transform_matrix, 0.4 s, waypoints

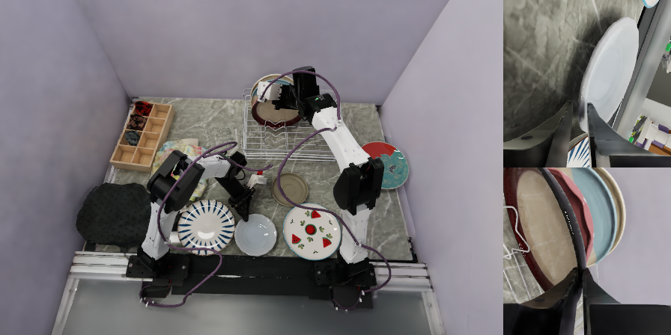R 558 -98 249, 68 44 -59, 69 -10 72, 8. L 187 24 19, -52 -63 -58, -50 -32 80, 17. Camera -126 11 985, 47 0 -88, 3 -100 2
right matrix: -0.258 0.690 0.676 0.558 0.891 -0.101 0.443 -0.098 0.373 0.717 -0.589 0.249; gripper: 0.008
left matrix: 0.694 -0.502 -0.516 0.187 -0.704 -0.322 -0.634 0.024 0.152 0.803 -0.576 0.019; gripper: 0.017

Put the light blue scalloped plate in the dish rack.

right matrix: -0.210 0.787 0.579 0.565 0.880 -0.106 0.463 -0.095 0.426 0.607 -0.671 0.210; gripper: 0.000
left matrix: 0.686 -0.513 -0.516 0.179 -0.713 -0.332 -0.618 0.022 0.146 0.792 -0.593 0.005; gripper: 0.018
